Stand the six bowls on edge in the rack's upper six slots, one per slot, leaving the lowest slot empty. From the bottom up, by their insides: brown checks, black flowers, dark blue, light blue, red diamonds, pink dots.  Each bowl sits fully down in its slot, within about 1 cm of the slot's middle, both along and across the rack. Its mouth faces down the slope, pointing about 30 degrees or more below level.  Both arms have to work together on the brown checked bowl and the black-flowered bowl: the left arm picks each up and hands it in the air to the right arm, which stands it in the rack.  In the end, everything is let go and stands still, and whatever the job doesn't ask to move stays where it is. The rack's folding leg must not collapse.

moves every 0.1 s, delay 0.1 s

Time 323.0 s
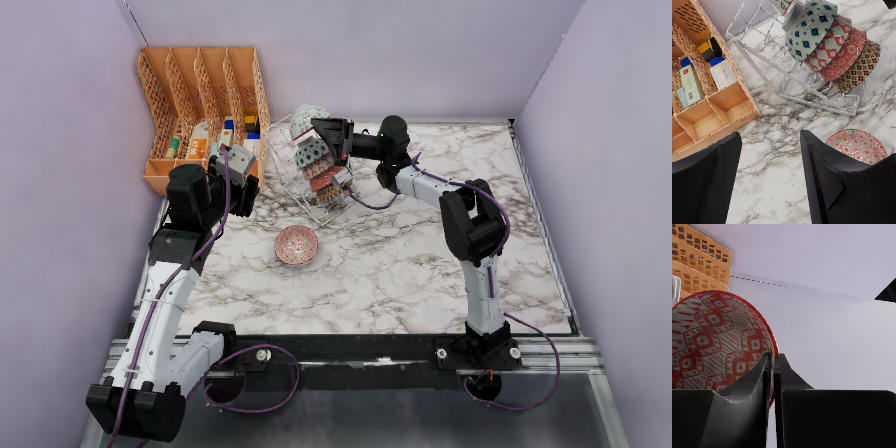C561 R488661410401487507509407464005 L456664373537532587588518456050

R499497497
R499498498
R500498498
R500498499
hold
R500498499
R500498498
hold
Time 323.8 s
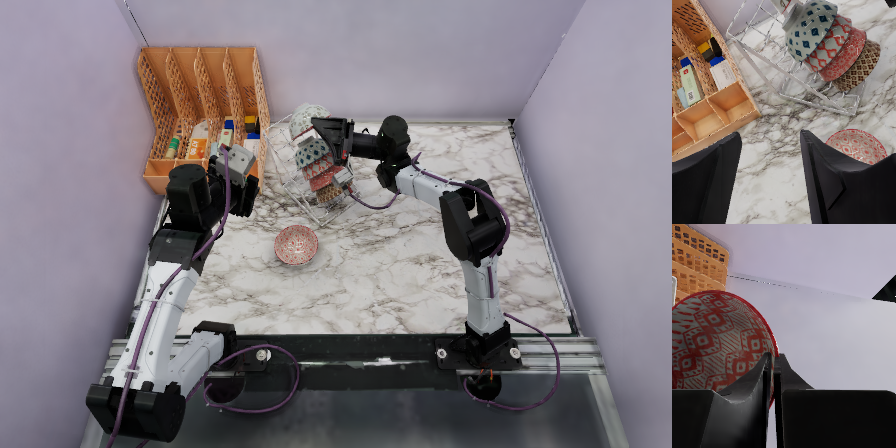C561 R488661410401487507510407464005 L456664373537532587588518456050

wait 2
R499502500 L501504500498501500500
R498504501 L502508500497501500500
R497508503501499500496 L506518500494503498500
R495512504502499500496 L509527500491505497500
R492521507 L513536500488506496500
R490532510501498499496 L515539500487507494500
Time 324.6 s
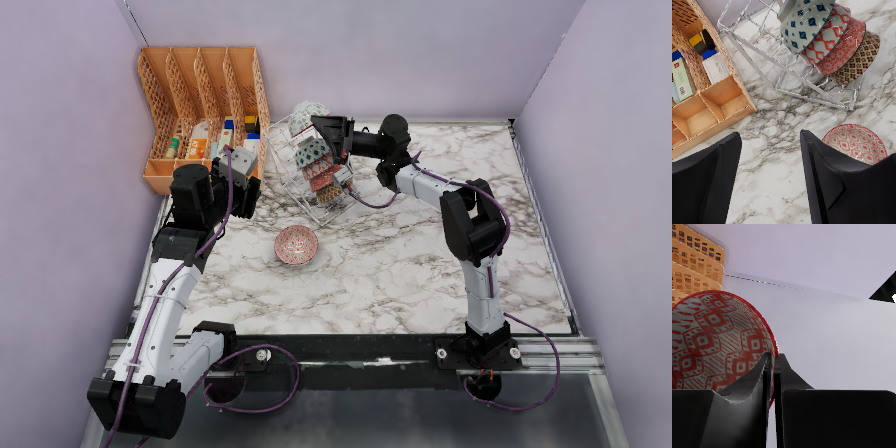C561 R488659411401486507511408463005 L456669373538536585588515454050

R489541510 L516540499487507493500
R489544509499498498496 L517539498487507493500
R492541505499498498496 L517538499488507492500
R494535501500498498496 L517537500488507492500
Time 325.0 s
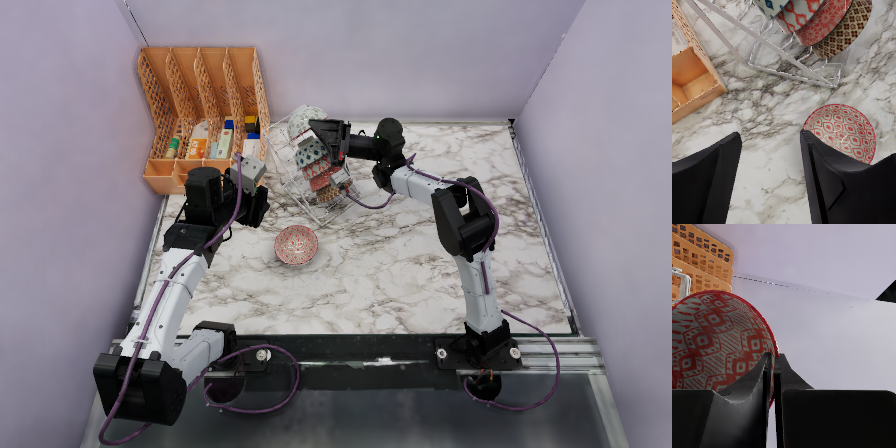C561 R486666414401487506510407464005 L459684373543548576586505448050

R496531498 L518537500488507491500
R497530497500499499496 L518536500488507491500
R498531497 L517536500487506491500
R498534498498499497496 L517538499487506492500
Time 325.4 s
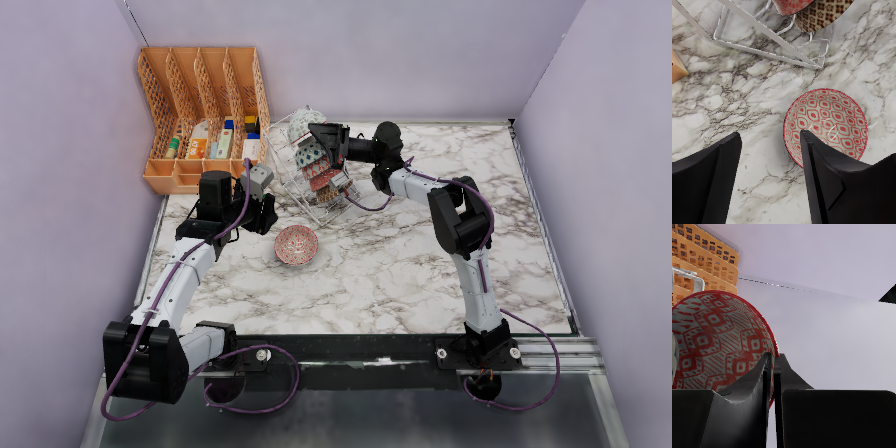C561 R486669414401486506511408463005 L463697373549557566583493445050

R497535498497499497496 L516537499487505492500
R497535499497499497496 L514536498488505493500
R497534499497499497496 L512525498491504493500
R497534499497499497496 L511515499494503494500
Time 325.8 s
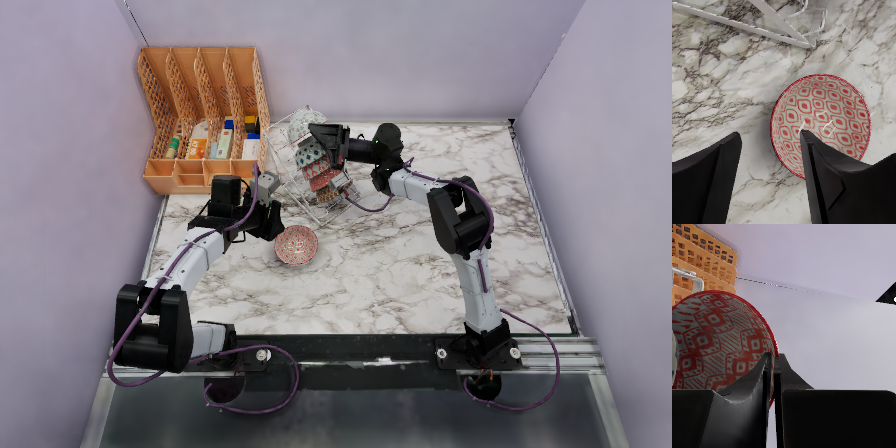C561 R486669414401486506511408462005 L465711372553565555581481444050

R496536500493500495514 L509504499497502495500
R495538501489501492514 L508499500499502495500
R495538501484502489520 L507497499500502496500
R494536500480502486509 L506497499500502496500
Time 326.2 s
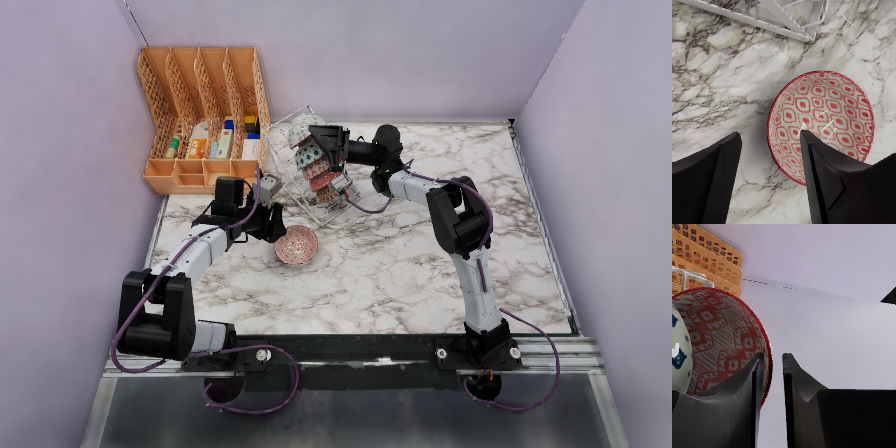C561 R486672414401488506509407465018 L466714372554566552580478444050

R497538496478503485505 L506498499499502496500
R502540493477504485500 L506498498499502496500
R507536488478504485500 L505498498499502497500
R510534486478504486500 L504498499
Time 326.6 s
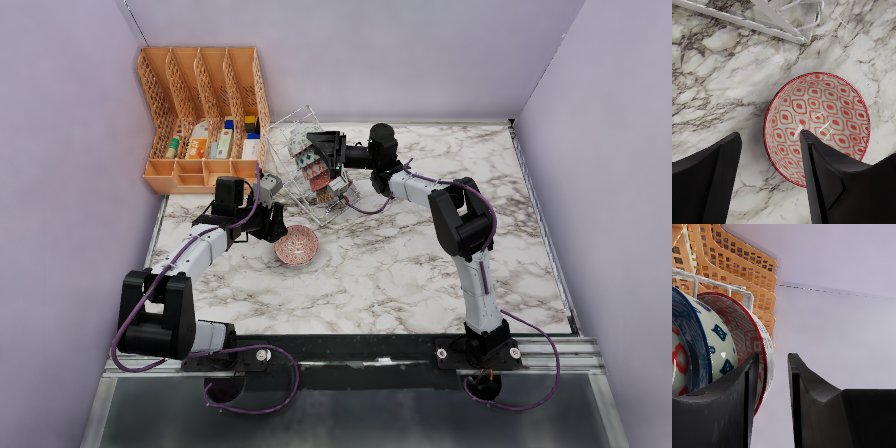C561 R485679413400499509499402479025 L467714372556565551579476444050

R512527480479503486500 L502498500
R513520475479503486500
R518511469478502487500
R523505466478501488500
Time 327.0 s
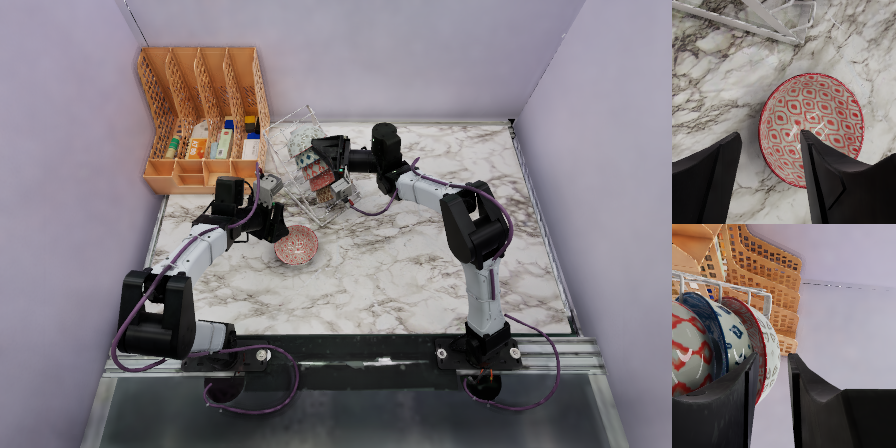C561 R488680409401509511490401492025 L468713372558564551578475443050

R518510472481500490500
R521508476479499490500
R523508479475498490500
R520516483475498490500
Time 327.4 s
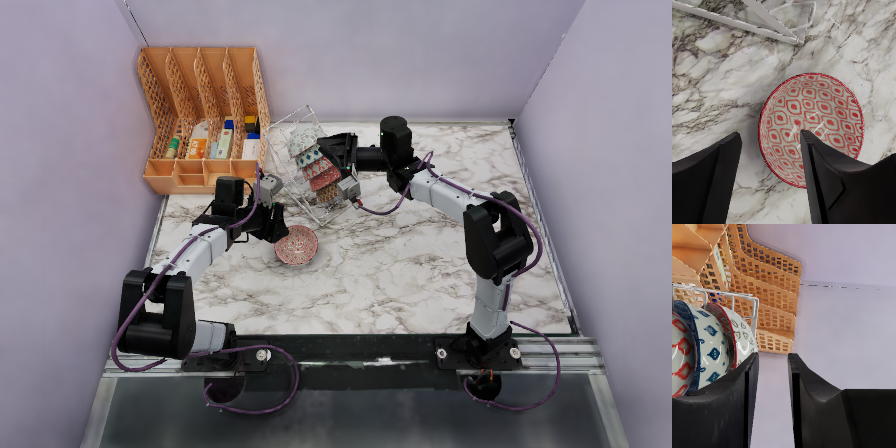C561 R493672402402514511486401499025 L468714372558564551578475443050

R527511490471499491525
R529507495468498493525
R533509502463499493519
R536513506460499494500
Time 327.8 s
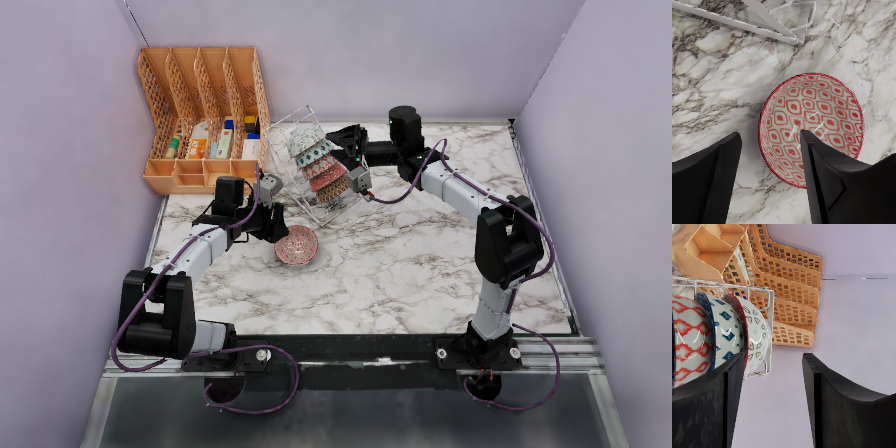C561 R500669402403521510481403515049 L468714372558564551578475443050

R535518507458499495500
R533529508456498496500
R532537508456498497500
R531536506459499498500
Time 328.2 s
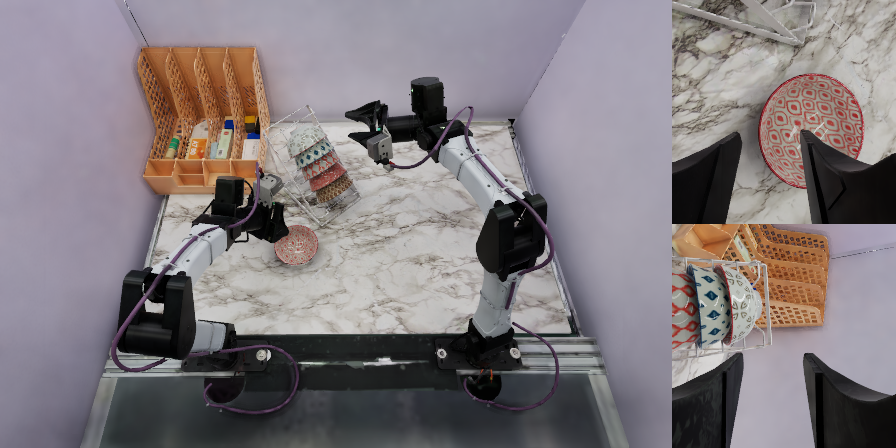C561 R511661410403523509481408533050 L468713372558564551578475443050

R525531501465499499500
R521526496470498500500
R516523494474498501500
R514523494476498502500
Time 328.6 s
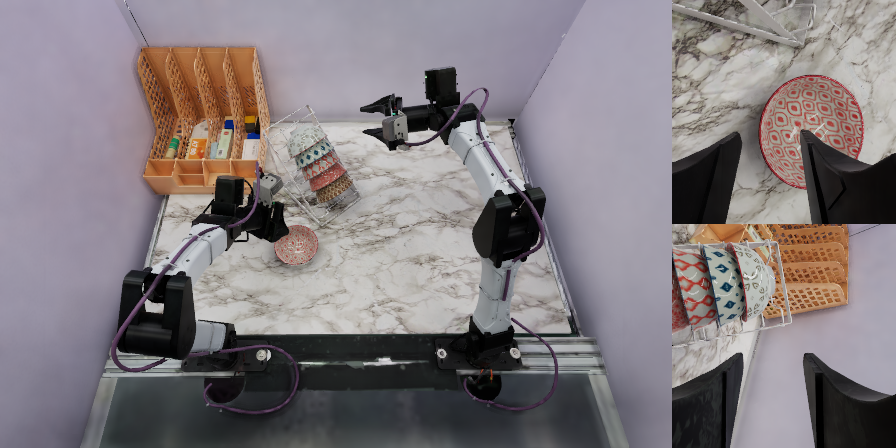C561 R519663415403525508482415549050 L468713372558564551578475443050

R513524495477498502500
R511523495479498502500
R508522495480498501500
R507522494481498501500
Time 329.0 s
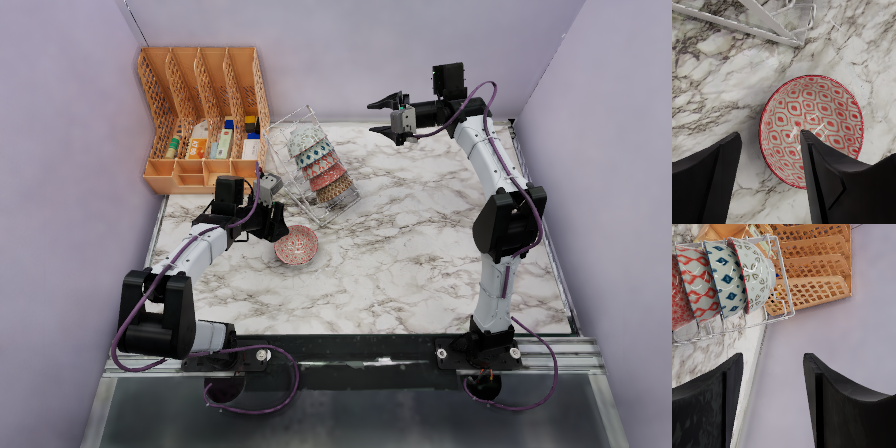C561 R523662416403524508484418554050 L468713372558564551578475443050

R507520494482498502500
R508520495483498502500
R508521495483498502500
R505522494484497502500
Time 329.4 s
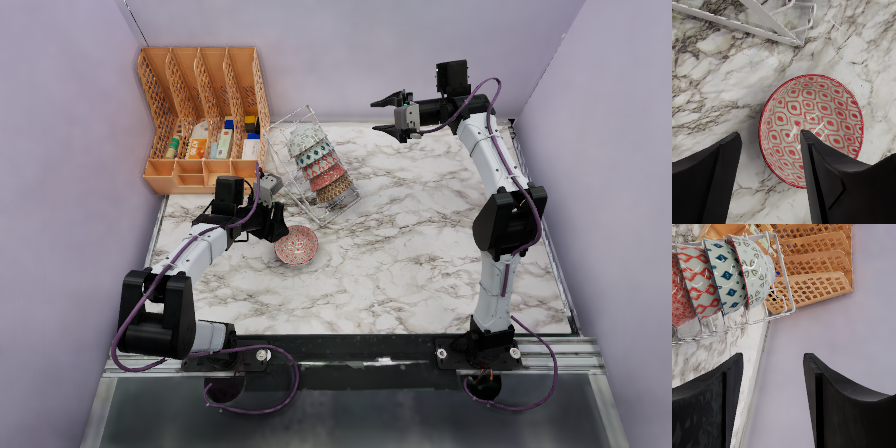C561 R525661417403524508484419557050 L468713372558564551578475443050

R502523492484497502500
R500524492484497502500
R500523492485497501500
R500523492485497501500
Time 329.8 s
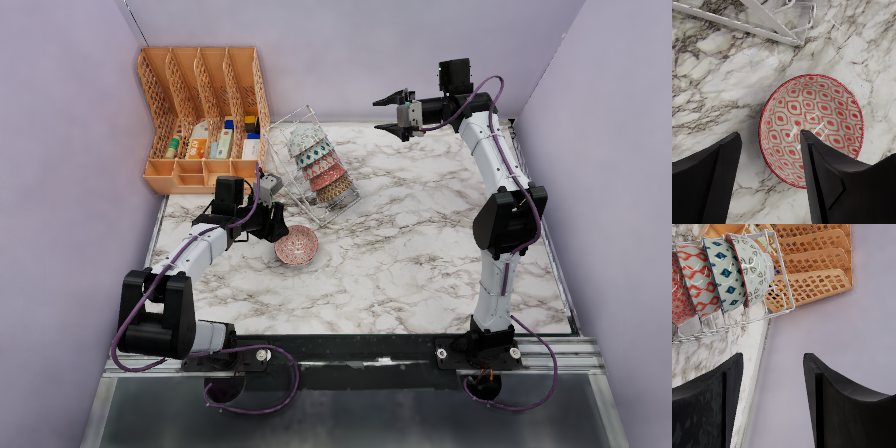C561 R526661417403524508485420558050 L468713372558564551578475443050

R501522493486498501500
R501516494490498501500
R502507495494499501500
R501504495496499500500
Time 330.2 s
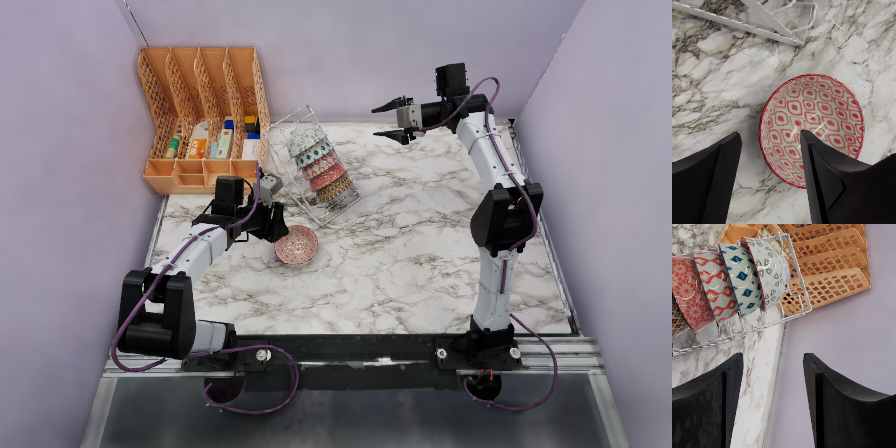C561 R526666416403523503484425565050 L468713372558564551578475443050

R500503497
R500503499
hold
R499500502
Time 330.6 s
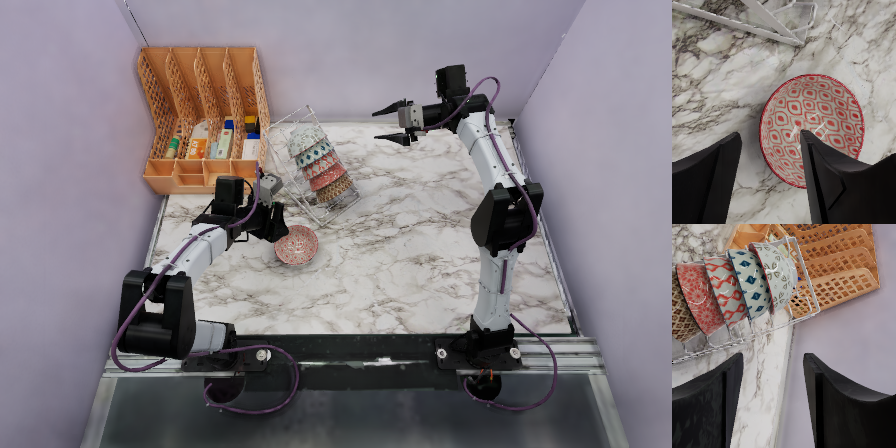C561 R526667415403523502484429568050 L468713372558564551578475443050

R499498502
R499498502
R499497502
R499497502
R499497502
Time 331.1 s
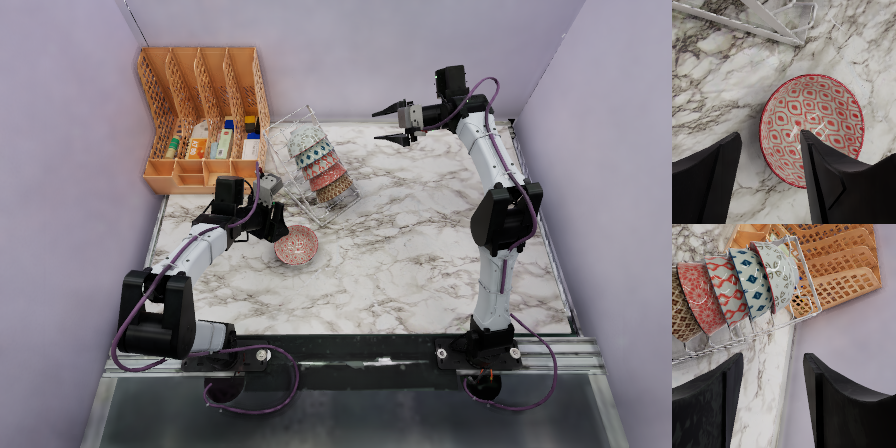C561 R526667415403523502484429568050 L468713372558564551578475443050

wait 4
L500502500
L500505500
L500508502502500499500
L501511505503500499500
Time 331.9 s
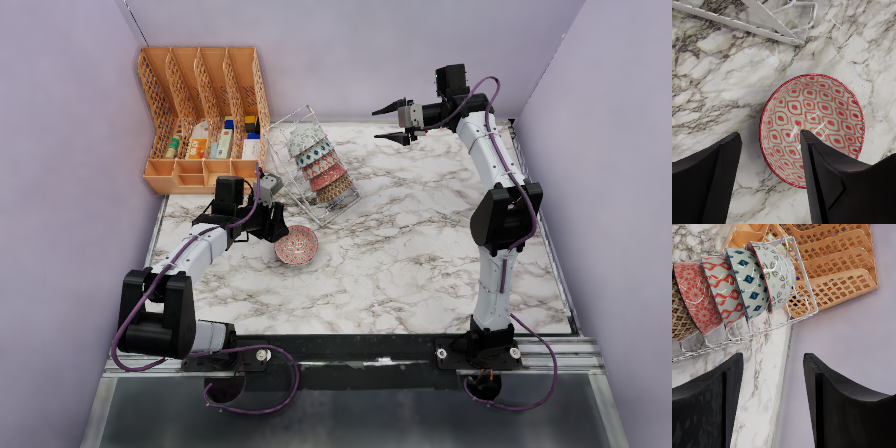C561 R526667415403523502484428567050 L468714372558564551578475443050

L501516504503500499500
L500522500
L500523497
L500520497
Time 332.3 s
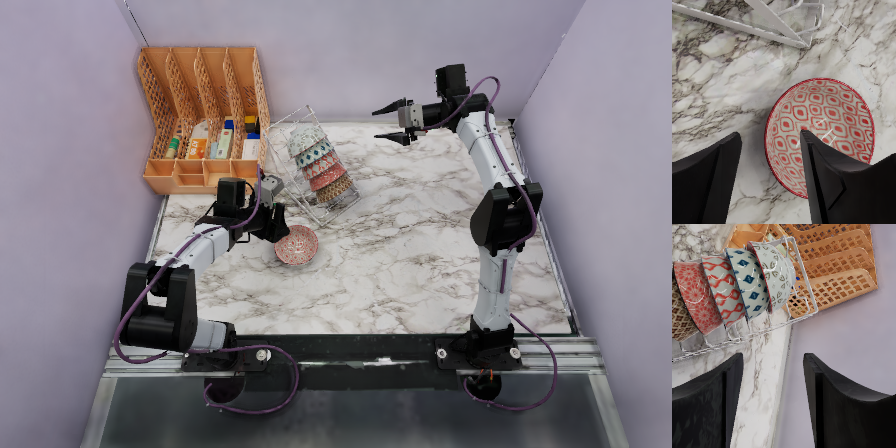C561 R526667415403523502484428567050 L468717373558563551578475443050

L500515498501500500500
L500514497
L500514496
L499514495
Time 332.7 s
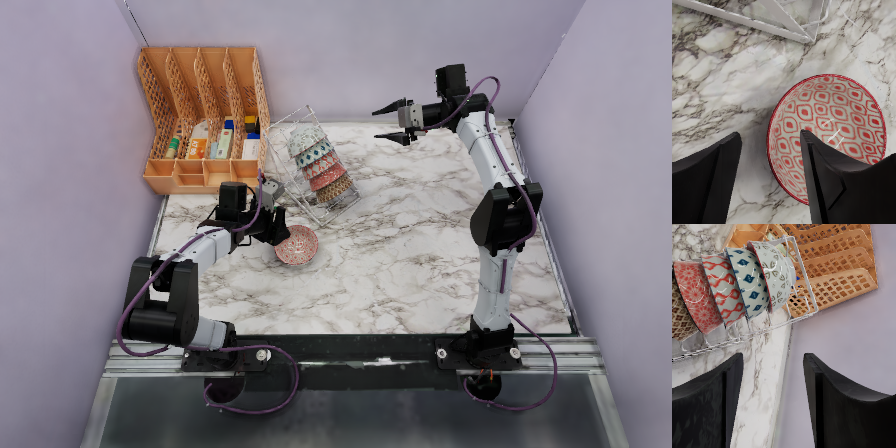C561 R526667415403523502484428567050 L468720373558563552578476443050

L499514495499500500500
L499513496
L499511496
L499510495
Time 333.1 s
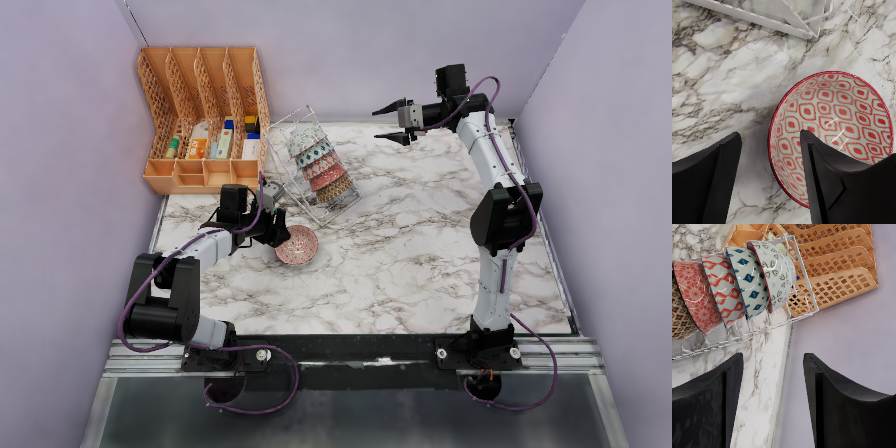C561 R526667416403524502484428567050 L468722373558564551578475443050

L500508495
L499508495
L499508494499500500460
L499508494499500500460
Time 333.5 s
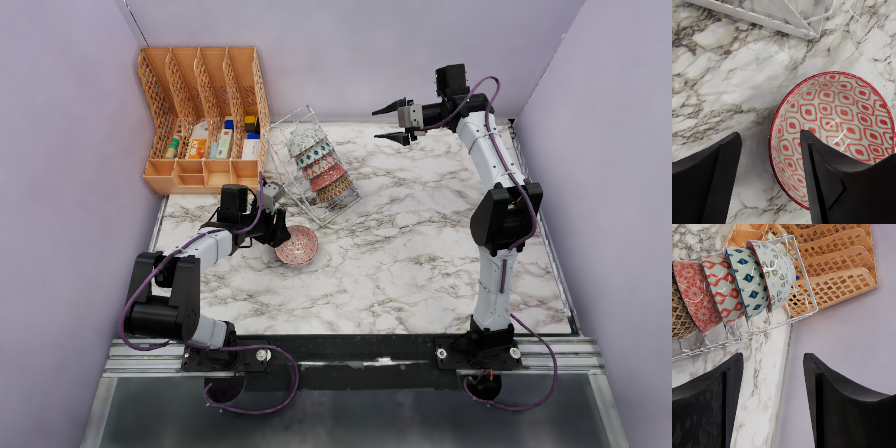C561 R526667416403524502484428567050 L468723373558563551578475443045

L500507494499500500460
L500503498500500500488
L500501500501500500495
hold
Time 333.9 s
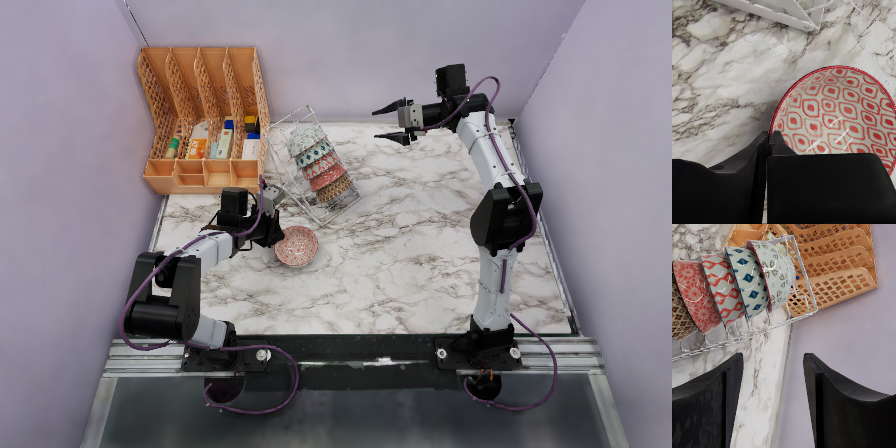C561 R526667416403524502484428567050 L468724372558564551578475443005

hold
hold
hold
L499501499
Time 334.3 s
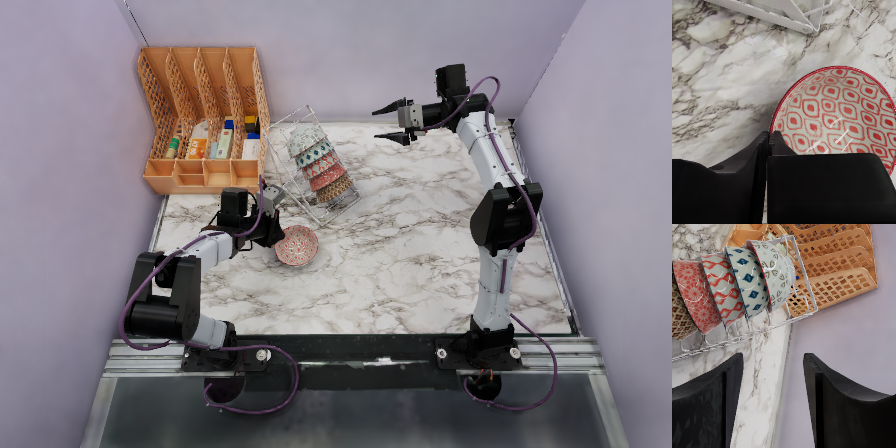C561 R526667416403524502484428567050 L468724372558563551578475443005

L499501499
L499501499
L499501499
L499501499
L499501499
L499501499
L499501499
L499501499
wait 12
L499498499
L499495499
L499486499
L500477499
L501467501501501500496
L503457507504502500496
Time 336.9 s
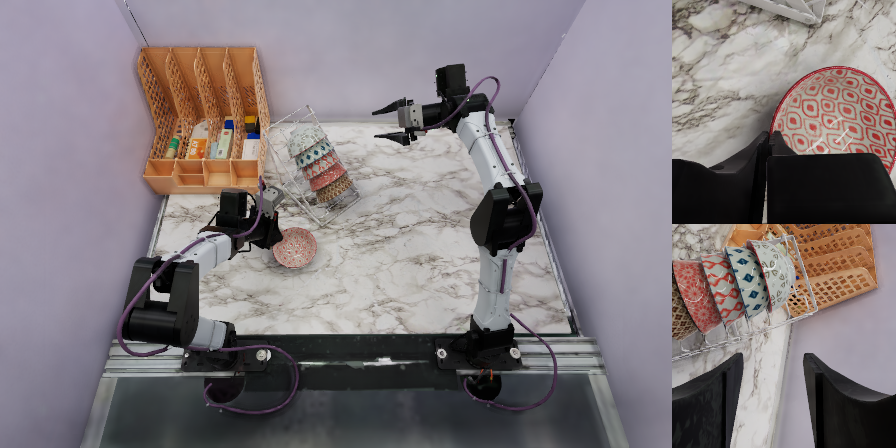C561 R526667416403524502484428567050 L467724370555566550579476444005

L505447516511504502496
L507438524518506503496
L508434527524508505496
L509434528527509507496
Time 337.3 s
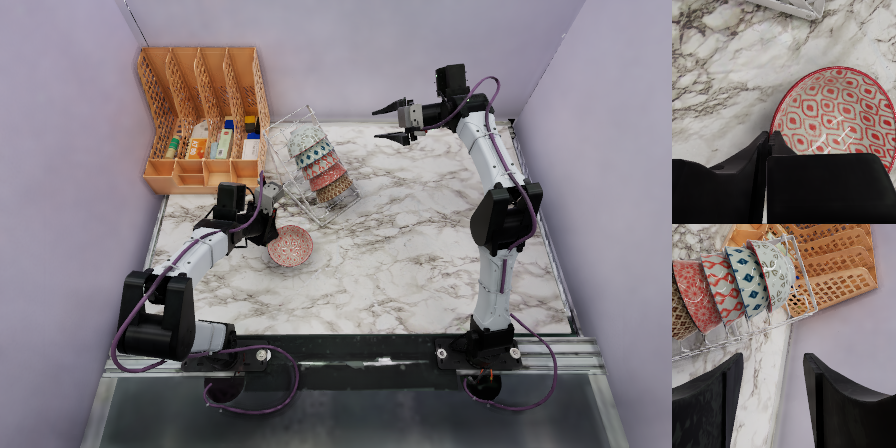C561 R526667416403524502484428567050 L465717370551569551580484442005

L509433528529509508496
L510431529530509509496
L511427531531509510496
L512423532532509510496
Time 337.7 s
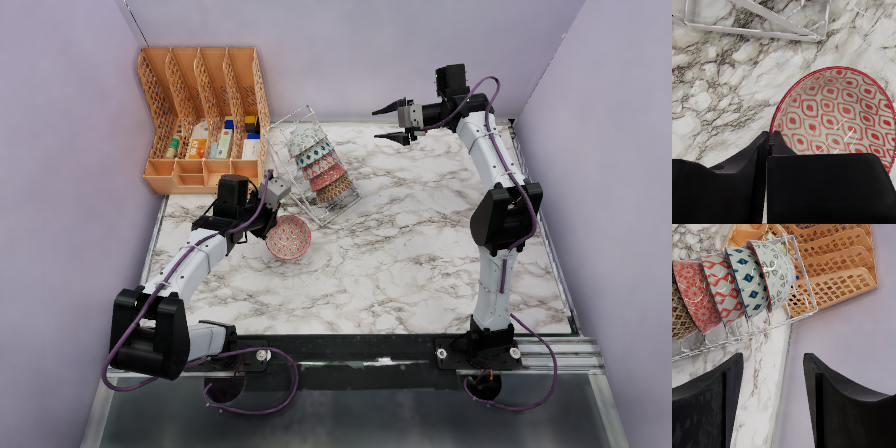C561 R526667416403524502484428567050 L465707373547565559575506434005

L510434528526506505496
L511432528526506505496
L511429528527506506496
L512434525524505504496
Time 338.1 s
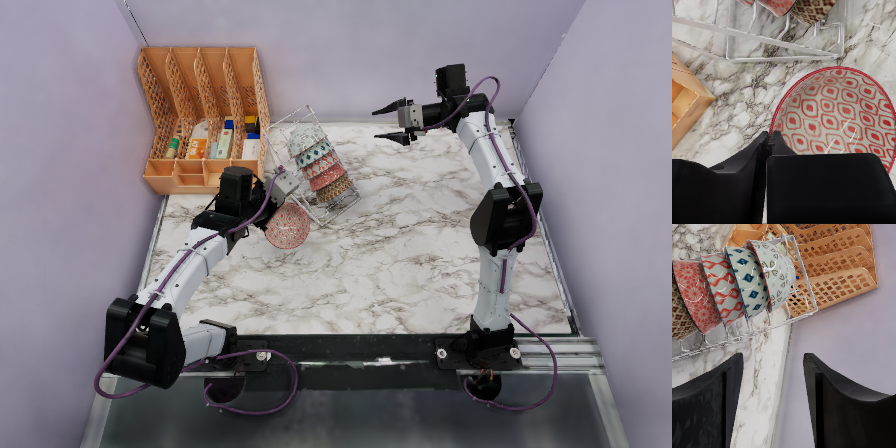C561 R526667416403524502484428567050 L466698378544561566568527431005

L515426528527505504496
L515423529529505505496
L514430526526504502496
L516424529528505503496
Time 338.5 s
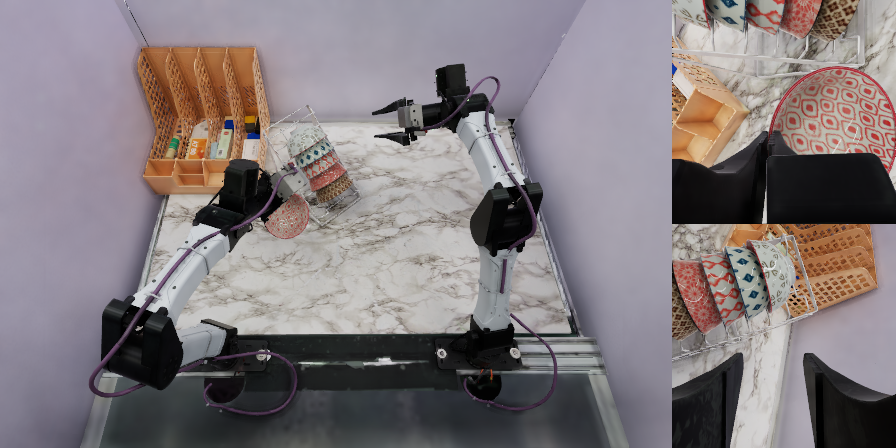C561 R526667416403524502484428567050 L468689381541556572559543432005

L517422532530504505496
L516427530528504502496
L519421532530504503496
L514433527524503499496
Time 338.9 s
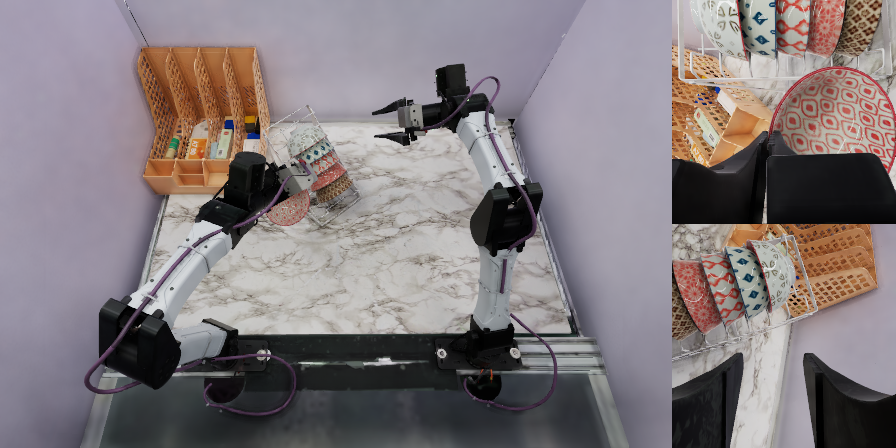C561 R526667416403524502484428567050 L471680385539550577550559436005

L516426529527503502496
L516431525525502499496
L520422527529503501496
L516430524525502498496
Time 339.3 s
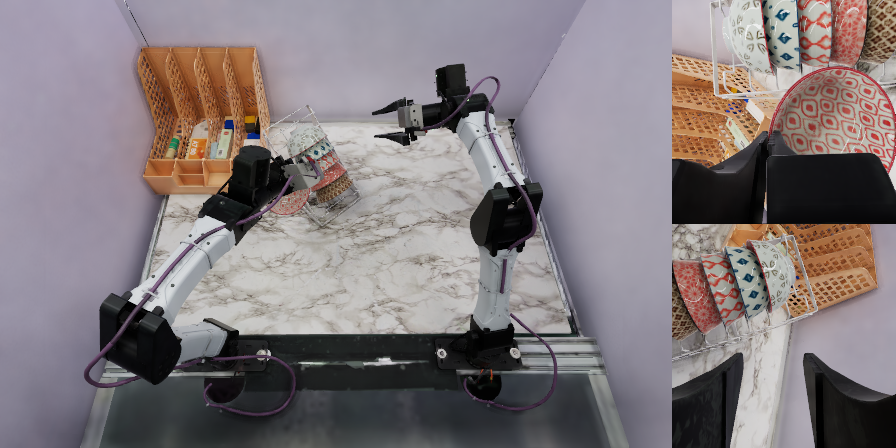C561 R526667416403524502484428567050 L472674388537546581542569442005

L517421527529502500496
L514428524525502497496
L518421526529502500497
L516428522526502497496
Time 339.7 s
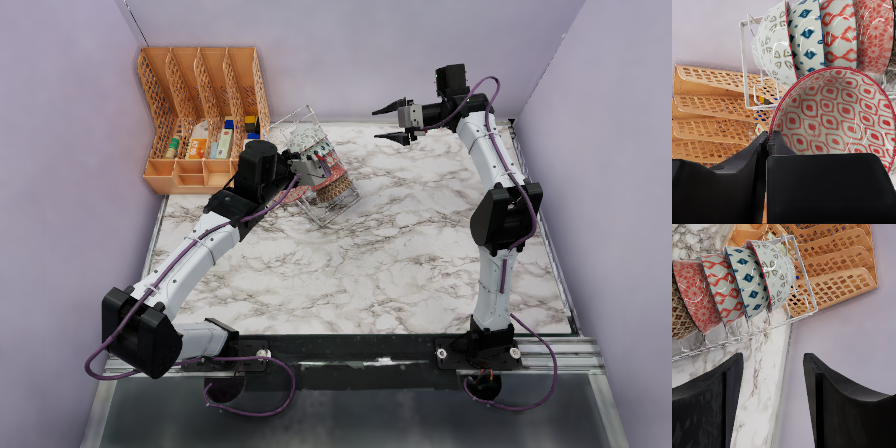C561 R526667416403524502484428567050 L474668392535540585535578449005

L518420524529501500496
L515427520526501497497
L516419523530501499496
L513427519526501496496
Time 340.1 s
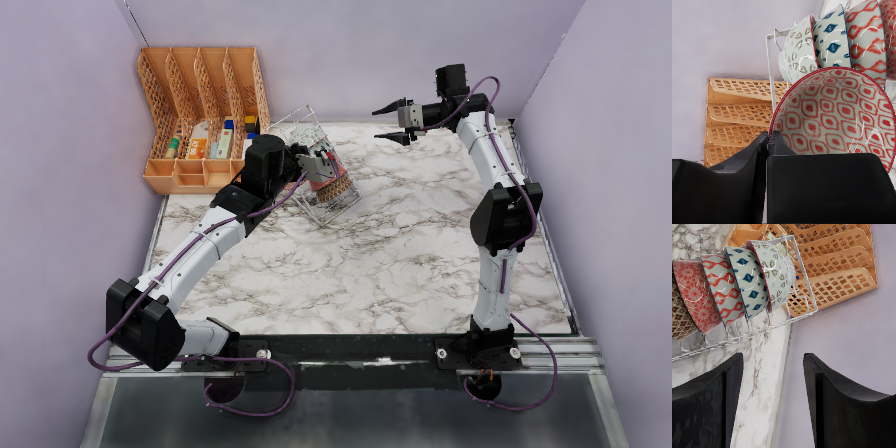C561 R526667416403524502484428567050 L477662395533534588526586457005

L515420521530500499496
L514426517526501496496
L516421520530500499497
L513427515526500496497
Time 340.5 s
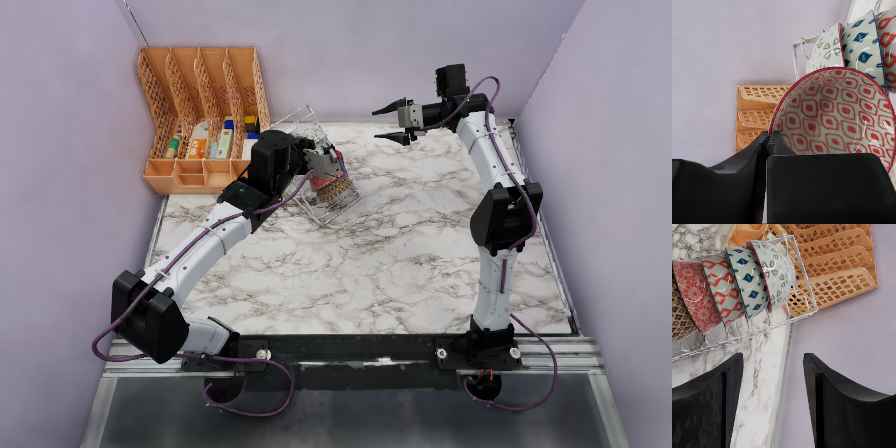C561 R526667416403524502484428567050 L479657399531527591518592466005

L514421518530499499496
L512427514527500496496
L513423517530499498497
L510429512527499495496
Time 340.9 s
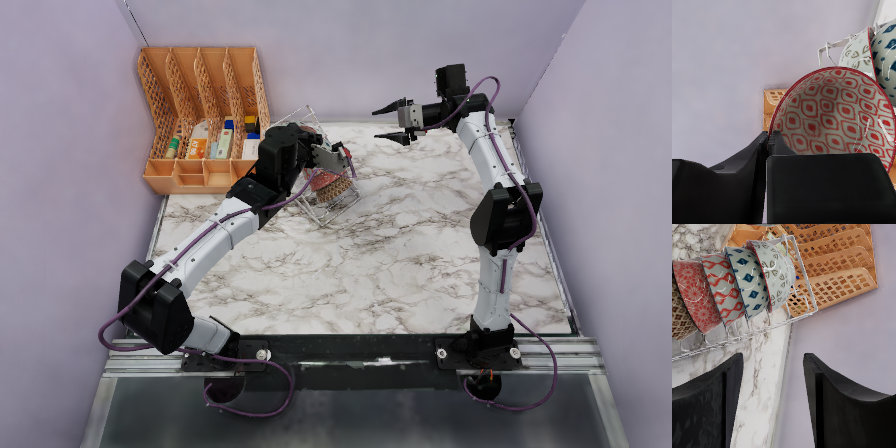C561 R526667416403524502484428567050 L482652403529520594509597476005

L512425514530498498496
L510429510527499495496
L511428513530498498497
L511430514533497500496
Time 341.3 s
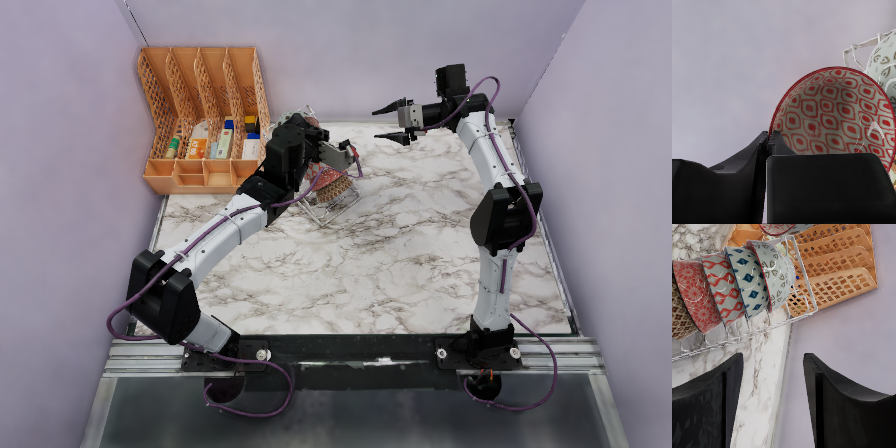C561 R526667416403524502484428567050 L484649407526513596501599487005

L513439517535495503496
L514450518535494505496
L511464518532494505496
L507473516529494504496
